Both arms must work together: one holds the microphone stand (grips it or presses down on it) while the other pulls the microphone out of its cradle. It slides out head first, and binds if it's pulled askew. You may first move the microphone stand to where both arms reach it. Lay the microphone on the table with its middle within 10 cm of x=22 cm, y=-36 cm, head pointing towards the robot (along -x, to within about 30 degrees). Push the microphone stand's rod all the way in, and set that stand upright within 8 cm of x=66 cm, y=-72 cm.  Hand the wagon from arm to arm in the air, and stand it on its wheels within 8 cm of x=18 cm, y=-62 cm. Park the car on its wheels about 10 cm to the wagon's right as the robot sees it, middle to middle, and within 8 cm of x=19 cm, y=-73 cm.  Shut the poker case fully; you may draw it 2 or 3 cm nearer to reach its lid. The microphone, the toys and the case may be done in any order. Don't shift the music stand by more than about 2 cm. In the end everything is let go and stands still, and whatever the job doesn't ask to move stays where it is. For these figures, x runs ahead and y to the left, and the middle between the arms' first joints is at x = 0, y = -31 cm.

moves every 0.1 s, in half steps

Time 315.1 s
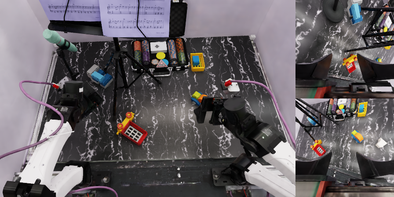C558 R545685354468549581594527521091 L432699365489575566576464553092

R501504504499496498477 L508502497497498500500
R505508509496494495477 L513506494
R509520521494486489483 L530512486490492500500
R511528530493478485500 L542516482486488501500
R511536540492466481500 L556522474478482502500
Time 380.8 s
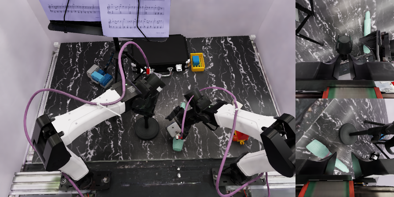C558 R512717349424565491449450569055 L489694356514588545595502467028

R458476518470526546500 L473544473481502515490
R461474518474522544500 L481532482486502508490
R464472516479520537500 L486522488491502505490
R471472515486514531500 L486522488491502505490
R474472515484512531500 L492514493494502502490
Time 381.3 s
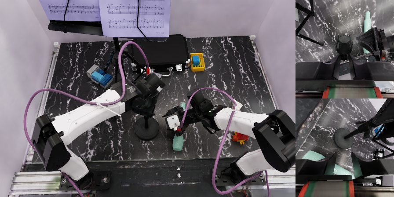C558 R508717351413549493467454582055 L489694356514588545595502467028

R477474513481510530500 L496508498497500500490
R482480512477510529500 L498504501499500498490
R482480512471508531500
R480478511465506533500
R483478511460506534500
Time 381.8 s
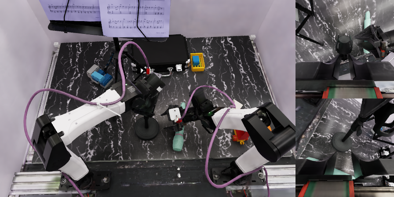C558 R505718353407536491478467592055 L489694356514588545595502467028

R483478508456504535500
R485472507457502536500
R485470507457500536500
R487468506462498535500
R488464504468498533500
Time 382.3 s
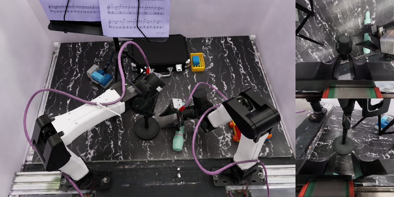C558 R503720354403518487485494599055 L489694356514588545595501467028

R490460503478498527500
R494458502486500524500
R496458501496500518500
R498466501501500514500
R501474502502500509500
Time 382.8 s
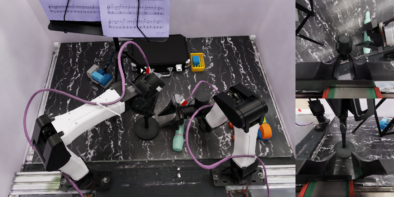C558 R502717354401508485485502599055 L489694356514588545595501467028

R501480502503502508500
R502486503
R502490503
R501494504
R501496504
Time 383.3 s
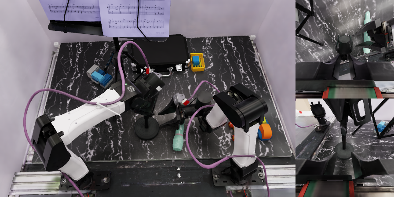C558 R502715354401505485485501599055 L489694356514588545595501467028

hold
hold
hold
hold
L499504498500500500523
L499504498500500500523
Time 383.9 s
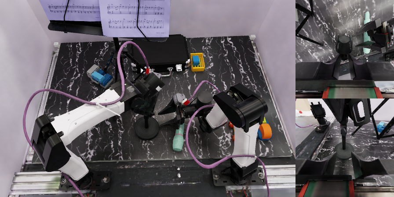C558 R502714354401505485485500599055 L489694357515588545595501467038

L499504498500500500522
L500498497
L502494496
L502494496
L502494496
R489506499 L499488493
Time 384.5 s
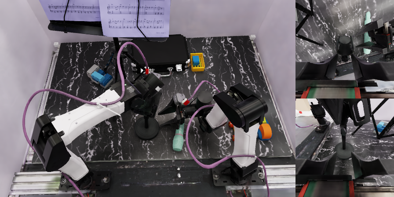C558 R502714355401505485485501599055 L489695357515588545595500468050

R479510496 L498482491
R457516494 L494468487
R437518491 L492454483
R417506492504498502500 L487434477
R410492499509500505500 L479424471
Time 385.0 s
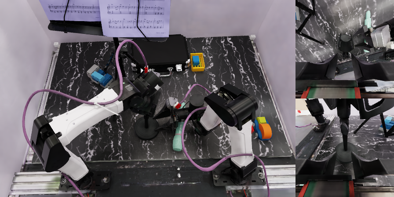C558 R495720352401507485485504599055 L488691356514589544595501468050

R424484507508502507500 L466422463
R438488508505502506500 L455426459
R462492510 L461448467
R473490508 L461458470
R482486506 L463466473
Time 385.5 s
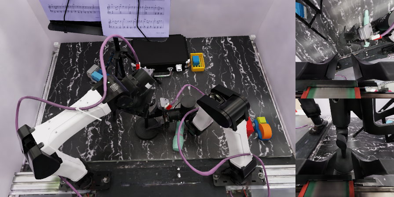C558 R488720352401507486487502599055 L482681350515588545594500467050

R484484502 L465466474
R484484502 L472468481
R484484502 L475466484
R486486501 L477472487
R492490499 L479474489
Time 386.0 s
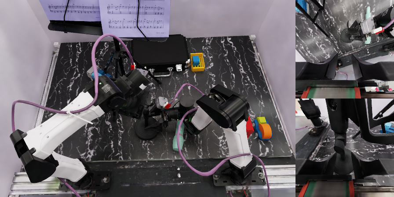C558 R486718353401506486486501599055 L478677347515588544594501467050

R497496500 L477474490
L480476491
L480476491
L481476492
L485478494
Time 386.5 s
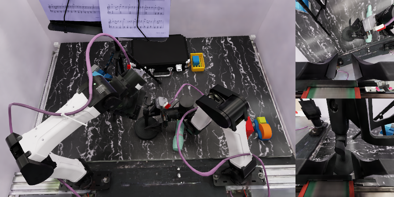C558 R485718353401505486486501599055 L475675346514588544595501467050

L488480497
L492484496
L493486498
L493486498
L494486499
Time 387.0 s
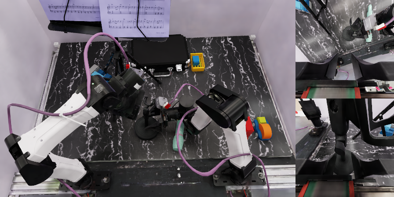C558 R485718353401505486486501599055 L475674346514588544594501467050

L494486499
L497492500
hold
hold
hold
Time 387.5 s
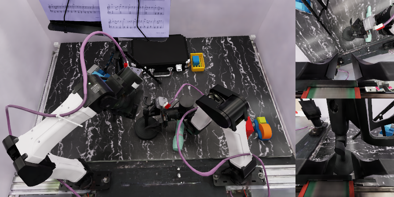C558 R485718353401505486486501599055 L474673345515588545595500467050

hold
R500500500502500499460
R499500498502500499460
R500500500500500500460
R500500500499502498482
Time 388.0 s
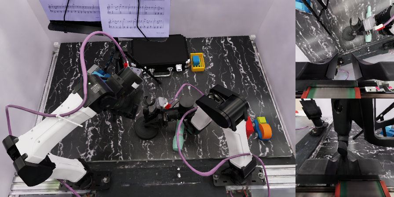C558 R485718352401505485485500599016 L474673345515588545595500467050

R501500502499502498485
R501500502499502498485
R500500500499502498485
R500490500
R500478500
R500456500
R502434499
R500426497
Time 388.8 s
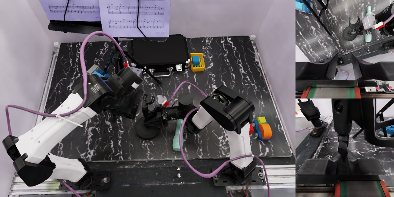C558 R486717353401510487487506599016 L474673345515588545595500467050

R499420498509498508490
R497428500513496513490
R496438501516496513490
R494444502517496515490
R492440503519496518490
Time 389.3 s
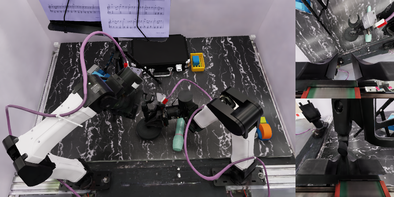C558 R487716352402514487489512599016 L474673345515588545595500467050

R491434505522496521490
R491432505525496521490
R491434505523496520490
R491442505521496519490
R492458503517496515490
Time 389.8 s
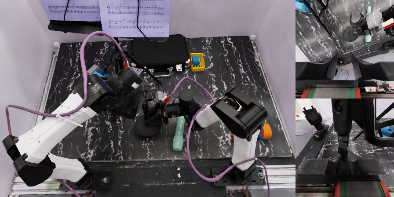C558 R486710353401509487488506599016 L474673345515588545595500467050

R494476502511496511490
R496488501508498507490
R497492502504498505490
R497498502
R498502504
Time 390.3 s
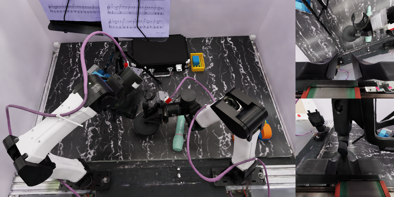C558 R486706352401505485485500599016 L474673345515588545595500467050

R497506502
R498506504
R498506504
R504506512499506498490
R510506515499508498490
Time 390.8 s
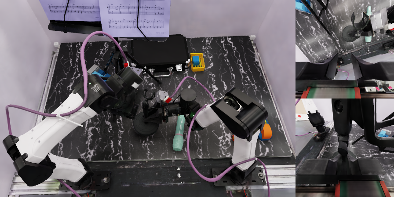C558 R486706352401505485485500599016 L474673346515588545595500467050

R525502529498514497490
R538498541498522497490
R556492558498530497490
R566486565498536497490
R572482563498538497490
